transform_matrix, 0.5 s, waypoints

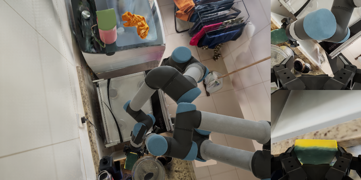R 460 334 31, 30 59 -75, -90 44 -1, 72. L 335 226 313, 0 0 -100, -66 -75 0, 85. Camera 396 131 1273, -5 -19 -98, -97 23 0
right matrix: -0.326 -0.898 0.295 0.460 -0.680 0.440 0.587 0.334 -0.657 -0.009 -0.754 0.031; gripper: 0.072
left matrix: 0.750 -0.661 0.002 0.335 -0.661 -0.750 -0.002 0.226 0.002 0.000 -1.000 0.313; gripper: 0.085

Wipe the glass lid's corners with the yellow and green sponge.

right matrix: -0.339 -0.895 0.290 0.458 -0.678 0.446 0.584 0.281 -0.652 0.002 -0.758 0.085; gripper: 0.032
left matrix: 0.750 -0.661 0.002 0.335 -0.661 -0.750 -0.002 0.226 0.003 0.000 -1.000 0.313
